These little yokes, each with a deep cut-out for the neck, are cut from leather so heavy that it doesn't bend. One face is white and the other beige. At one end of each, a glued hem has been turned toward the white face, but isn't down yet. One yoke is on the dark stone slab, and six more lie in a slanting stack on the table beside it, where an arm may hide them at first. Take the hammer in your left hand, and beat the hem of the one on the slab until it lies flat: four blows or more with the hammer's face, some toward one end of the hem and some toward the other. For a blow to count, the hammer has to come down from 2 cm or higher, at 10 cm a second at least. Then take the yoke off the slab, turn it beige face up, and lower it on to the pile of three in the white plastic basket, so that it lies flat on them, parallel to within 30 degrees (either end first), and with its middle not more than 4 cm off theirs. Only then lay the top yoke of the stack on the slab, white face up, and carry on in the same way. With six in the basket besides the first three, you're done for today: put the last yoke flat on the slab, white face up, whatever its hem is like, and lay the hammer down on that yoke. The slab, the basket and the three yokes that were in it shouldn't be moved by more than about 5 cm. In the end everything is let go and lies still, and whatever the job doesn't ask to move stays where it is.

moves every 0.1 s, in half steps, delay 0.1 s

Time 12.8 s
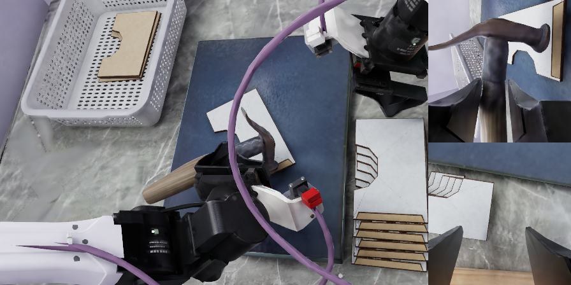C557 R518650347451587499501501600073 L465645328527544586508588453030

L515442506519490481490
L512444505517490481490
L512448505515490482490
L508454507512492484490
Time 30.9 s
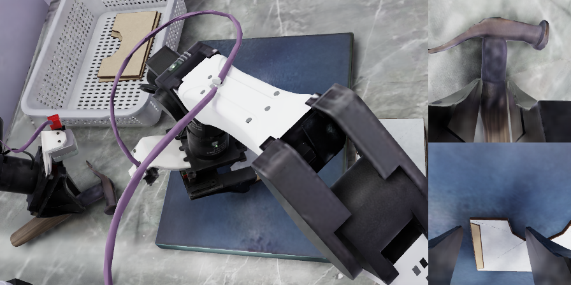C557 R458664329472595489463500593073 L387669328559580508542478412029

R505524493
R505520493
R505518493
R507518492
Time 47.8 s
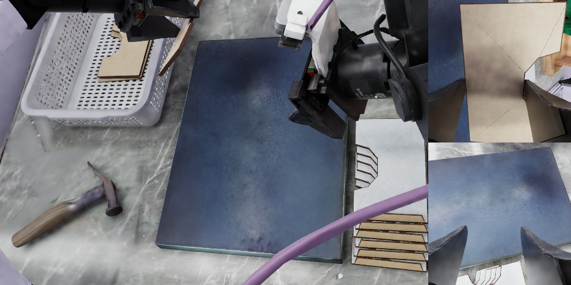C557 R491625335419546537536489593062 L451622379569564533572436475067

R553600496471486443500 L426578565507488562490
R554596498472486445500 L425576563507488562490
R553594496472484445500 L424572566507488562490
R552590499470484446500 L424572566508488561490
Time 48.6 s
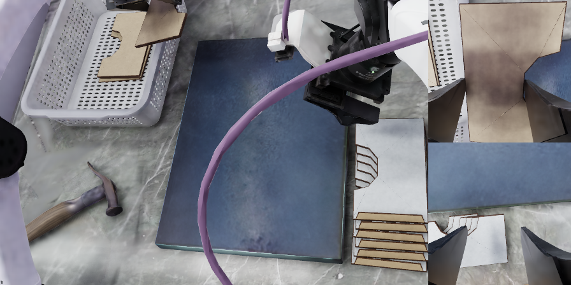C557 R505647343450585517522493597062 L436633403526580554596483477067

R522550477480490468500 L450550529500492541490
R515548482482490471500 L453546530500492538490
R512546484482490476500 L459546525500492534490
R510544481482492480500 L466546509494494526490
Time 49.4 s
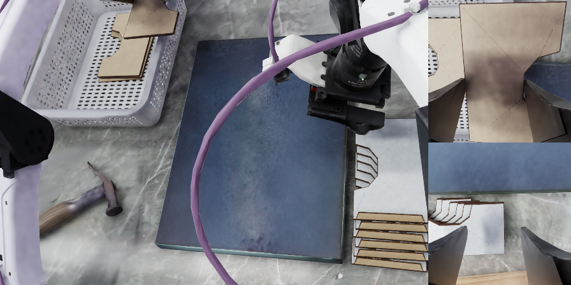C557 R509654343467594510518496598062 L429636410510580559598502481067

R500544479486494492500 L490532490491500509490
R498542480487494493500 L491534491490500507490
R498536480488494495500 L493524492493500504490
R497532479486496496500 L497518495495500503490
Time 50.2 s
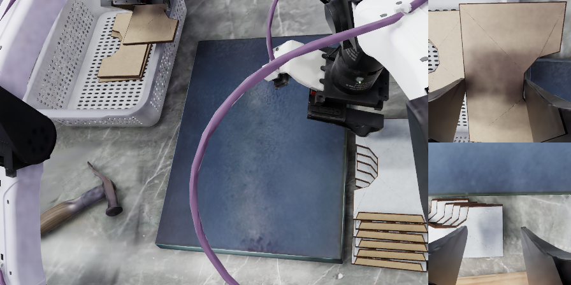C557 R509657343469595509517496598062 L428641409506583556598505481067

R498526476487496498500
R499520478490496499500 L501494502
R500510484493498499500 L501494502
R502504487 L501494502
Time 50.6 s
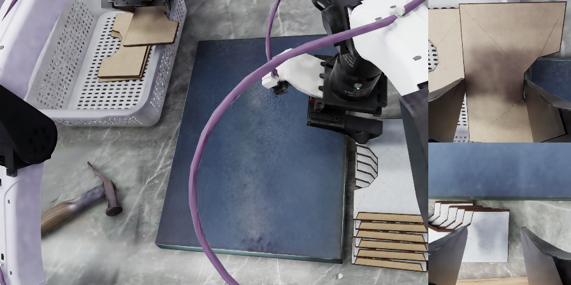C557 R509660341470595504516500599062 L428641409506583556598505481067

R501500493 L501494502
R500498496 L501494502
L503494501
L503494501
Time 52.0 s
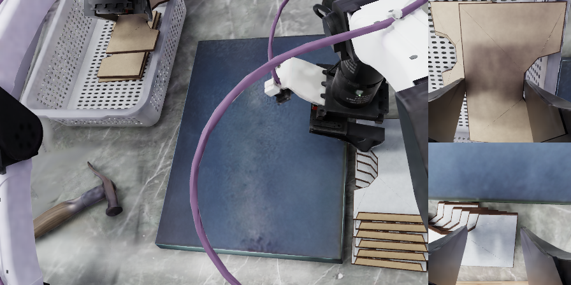C557 R509663339471596501515503599062 L412646411503585552599506484067

R494520510 L424472519511504496490
R495522507 L435490519511506494490
R495522507 L443508520511506494490
R495518507 L465530524511506494490
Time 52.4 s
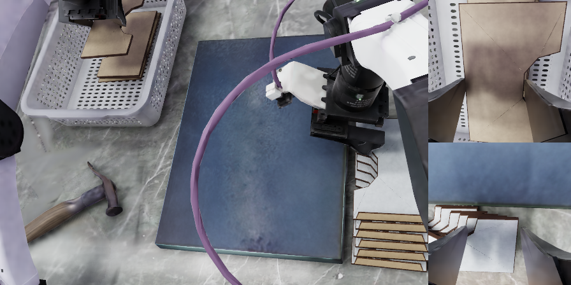C557 R509666339471596501515503599062 L399649414503585552599506485067

R494512510 L485542522511504496490
R494510510 L503538521513504495490
R494508510 L510530522513504495490
R494508510 L511520524513504495490
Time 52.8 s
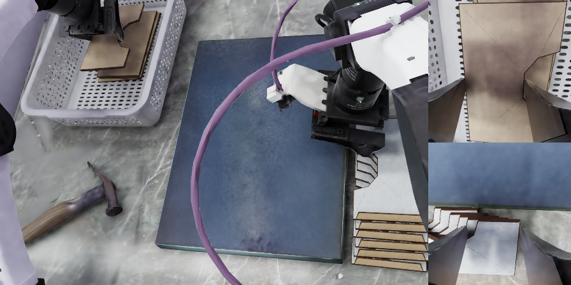C557 R509666339471596501515503599062 L395659414503586551599506485067

R494508510 L511512524513504495490
R494508510 L510518518511504496490
R494508510 L509522509507504496490
R494508510 L507522505504502495490
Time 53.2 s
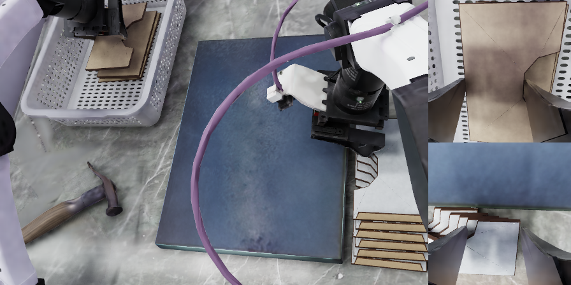C557 R509666339471596501515503599062 L395662417503584555599506485067

R496508509 L508516507504502495490
R494508510 L508518507504502495490
R494508510 L507526505
R496508509 L507530501
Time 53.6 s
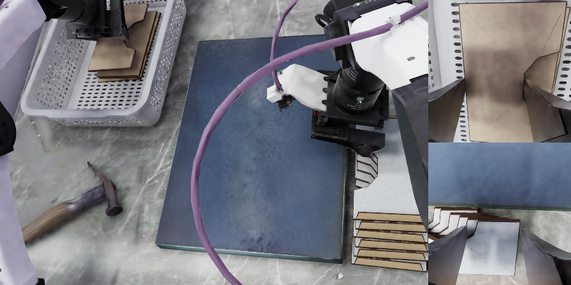C557 R509666339471596501515503599062 L396662418503583556599506485067

R494508510 L507528501
R494508510 L507526501
R494508510 L506524499
R494508510 L506524499
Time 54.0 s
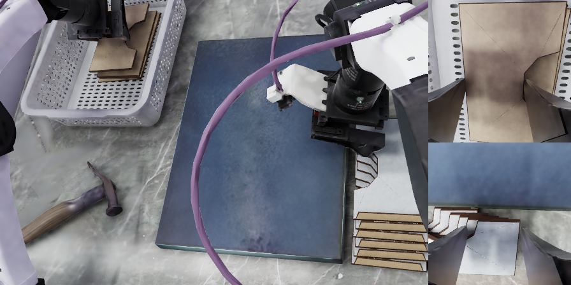C557 R509666339471596501515503599062 L396663418504582557599506485067

R494508510 L507524496
R494508510 L507524496
R494508510 L505522497
R494508510 L504512500
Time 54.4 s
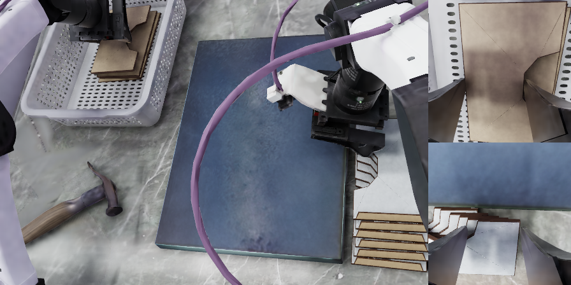C557 R509666339471596501515503599062 L396665417505583556599505484067

R494508510 L503504501
R494508510
R494508510
R494508510
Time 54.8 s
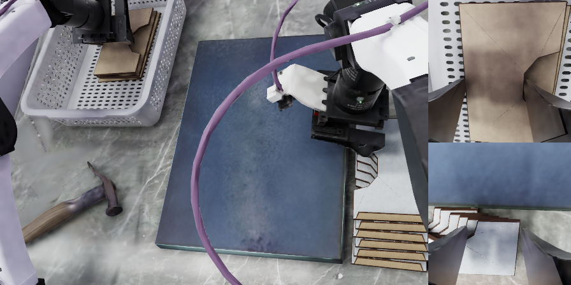C557 R509666339471596501515503599062 L397666418506583556599504484067

R494508510
R494508510
R494508510
R494508510
R494508510
R495502512
R495496516
R495484516
R495472516
R496466514
R495460512
R495468507
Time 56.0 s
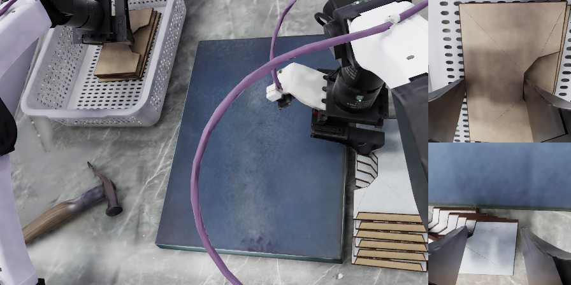C557 R509666340471596502515502599062 L397666418506583556599504484067

R496478505
R496482502
R496480502
R496480502
R498480501
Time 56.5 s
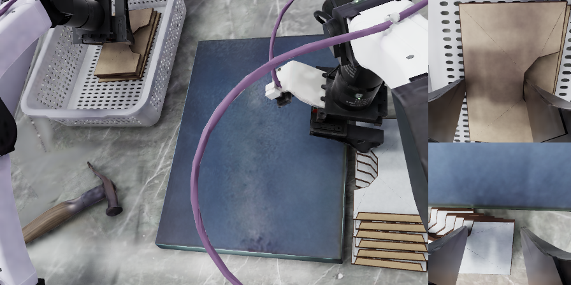C557 R509666340470595502515502599062 L397666418506583556599504484067

R498480501
R498480501
R498482501
R498482501
R498484501
R500488500
R500490500
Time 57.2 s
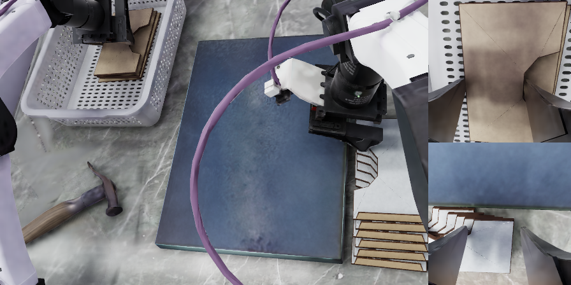C557 R508664340470595502515502599062 L397666418506583556599504484067

R500492500
R499492503
R499494503
R499494503
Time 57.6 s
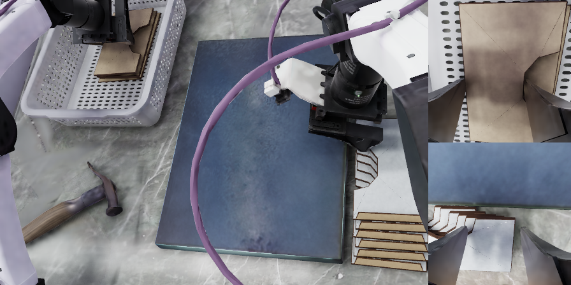C557 R508664340470595502515503599062 L397666418506583556599504484067

R499494503
R499496503
hold
hold
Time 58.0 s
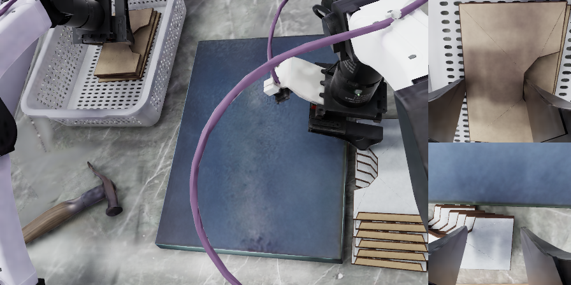C557 R508663340470595503515502599062 L397666418506583556599504484067

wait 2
R501506502
R500510504
R500514504
R500520504
R499524503
R500526500
R502530495
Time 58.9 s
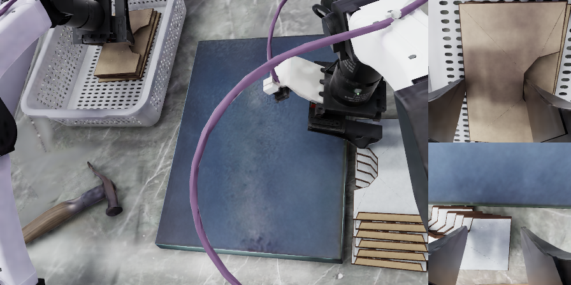C557 R508663342469595504515500599062 L397666417506583556599504484067

R502534492
R503534489
R504534486494500497500
R504532486494500497500
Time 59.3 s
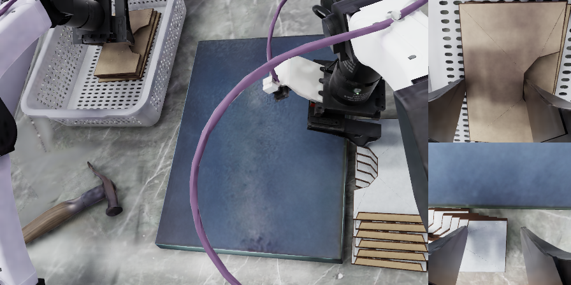C557 R508664342469595506515499599062 L397666417506583556599504484067

R505532484494500497500
R505532484494500497500
R508532485492502498500
R505524488494502497500
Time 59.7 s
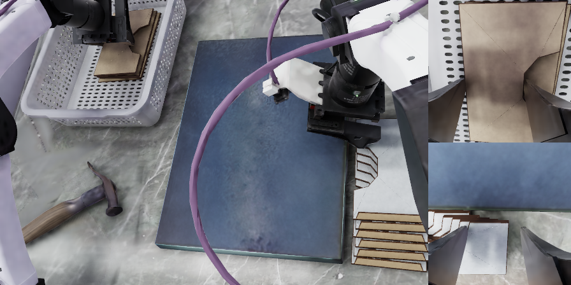C557 R508665341469595504514500599062 L397666417506583556599504484067

R504518495
R504516495
R504514495
R504510495
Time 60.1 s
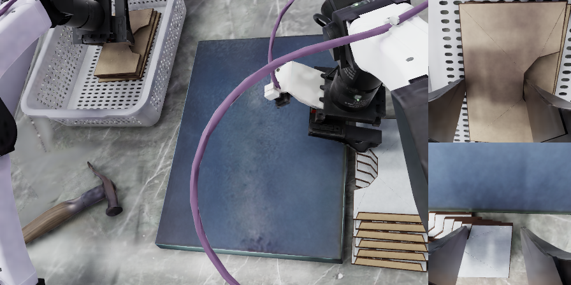C557 R508666341469595504514500599062 L397666417506583556599504484067

R504510495
R504510495
R503510496
R503510496
R503510496
R503510496
R503510496
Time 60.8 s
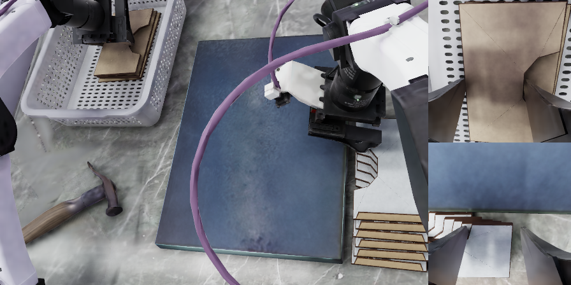C557 R508666341470595505515500599062 L397666417506583556599504484067

R503510496
R503510496
R503512496
R503516496
R503516496
R503516496
R503516496
R503516496
R503516496
R503516496
R503516496
R503516496
R503516496
R503516496
R503516496
R503516496
R503516496
R504512500
R504506503
R504494503
R504482503
R504472498
R504462495
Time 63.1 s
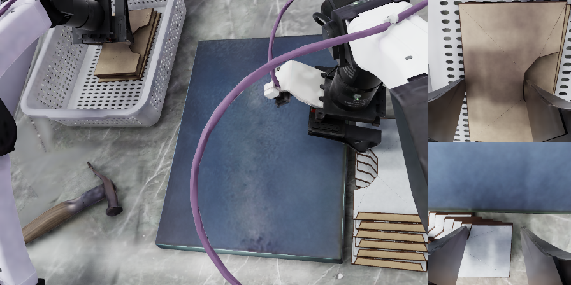C557 R508666341470595503515501599062 L397666417506583556599504484067

R504468495
R504476498
R500476504
R498476508505498502500
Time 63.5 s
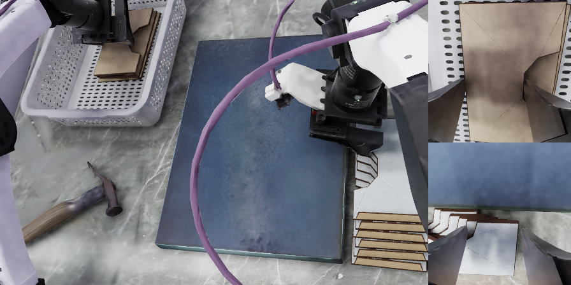C557 R509666339471596501515504599062 L397666417506583556599504484067

R498476508506498503500
R498476508506498503500
R498476508506498503500
R498476508505498502500
R498476508505498502500
R498476508505498502500
R498478508505498502500
R498478508506498503500
R498480508506498503500
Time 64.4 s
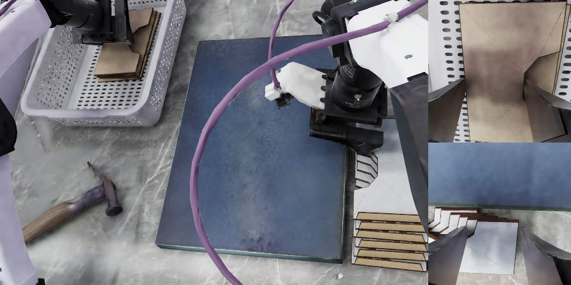C557 R509665340471596501515504599062 L397666417506583556599504484067

R498484505
R498490505
R499496503
R497502499
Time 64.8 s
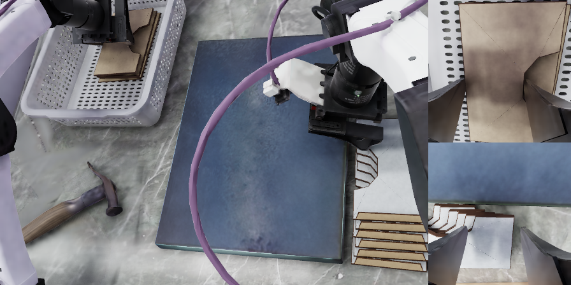C557 R508663340471596503514501599062 L397666417506583556599504484067

R497502499
R497502499
hold
hold
hold
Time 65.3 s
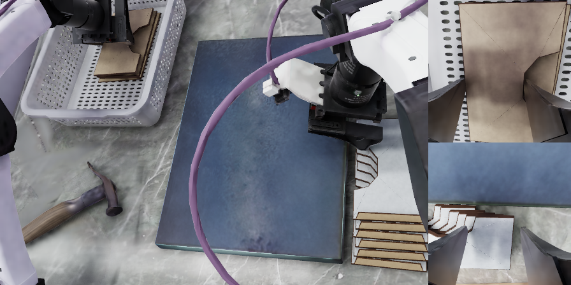C557 R508663340470595503514501599062 L397666417506583556599504484067

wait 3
R501508502
R503512505
R503516505
R503520505
R502524504
R504528503
R504532498
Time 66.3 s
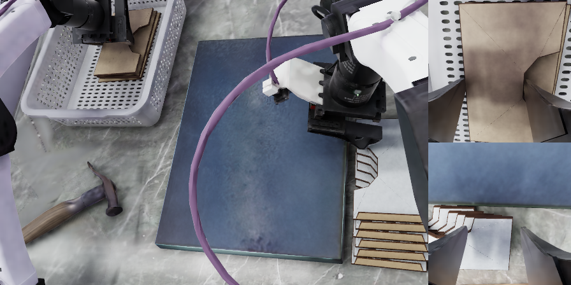C557 R508663341470595504514500599062 L397666417506583556599504484067

R503536494
R504536491495502498500
R506534490494502497500
R506530490494502497500
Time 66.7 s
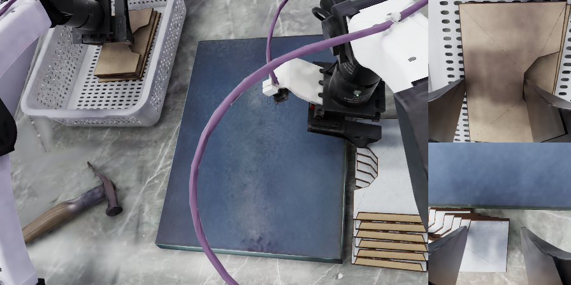C557 R508664342469595506514499599062 L397666417506583556599504484067

R506530490494502497500
R505530488492502498500
R505530488492502498500
R506530490492502498500
R504522491
R504514495
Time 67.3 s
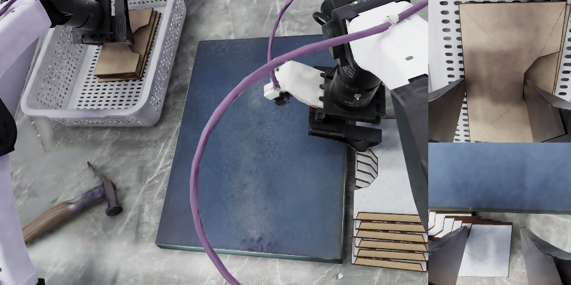C557 R508666341470595503514501599062 L397666417506583556599504484067

R505510497
R504510495
R504510495
R504510495
R505510497
R504510495
R504510495
R504510495
R504508495
R504508495
R504508495499502498460 L500502500500500500514
R503506494499502498460 L500500500501500502510
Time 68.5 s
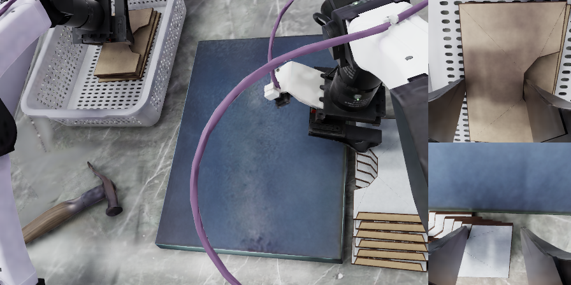C557 R508666340469595502515503599051 L397666417506583556599504484067

R504504500504500498460 L501500502500500500509
R505504504504500498460
R505502509504500498460 L501488502
R506500515503500496460 L501474502
